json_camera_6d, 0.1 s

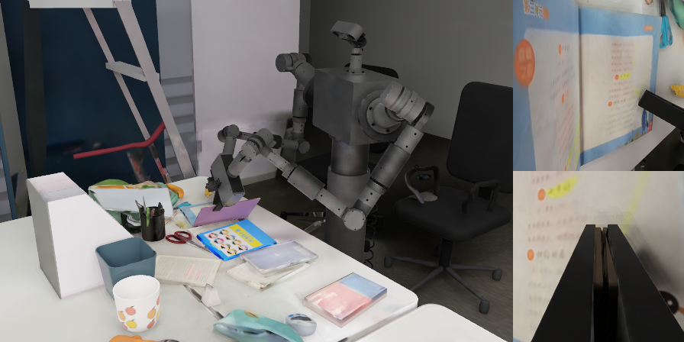R -150 116 2052, -19 93 -32, -33 24 91, 0. L -143 87 1807, -42 50 76, -31 -86 40, 78. Camera 846, 0 -94 -34
{"right": {"position": [-0.150, 0.116, 2.052], "rotation": [-0.923, -0.281, -0.261, -0.332, 0.243, 0.911], "gripper": 0.000}, "left": {"position": [-0.143, 0.087, 1.807], "rotation": [-0.854, 0.064, -0.516, -0.308, -0.862, 0.402], "gripper": 0.078}}

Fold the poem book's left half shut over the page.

{"right": {"position": [-0.150, 0.116, 2.052], "rotation": [-0.923, -0.281, -0.261, -0.332, 0.243, 0.911], "gripper": 0.000}, "left": {"position": [-0.143, 0.085, 1.807], "rotation": [-0.854, 0.059, -0.517, -0.306, -0.860, 0.408], "gripper": 0.078}}
